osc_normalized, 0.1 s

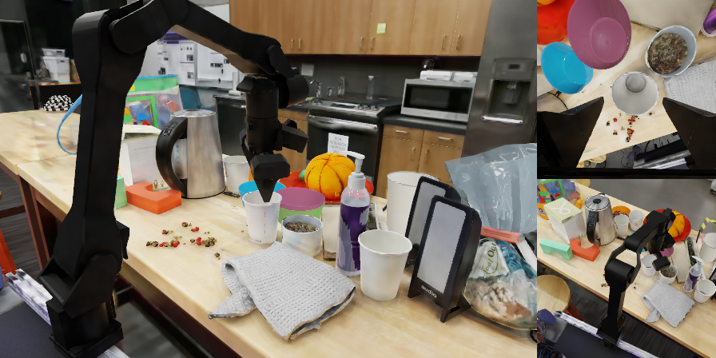R 360 -23 118, 11 9 -99, -68 -72 -14, 86. Camera -166 -405 357, 78 54 -33, 57 -82 0

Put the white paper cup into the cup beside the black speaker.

[0.002, 0.001, -0.026, 0.000, 0.000, 0.000, -1.00]
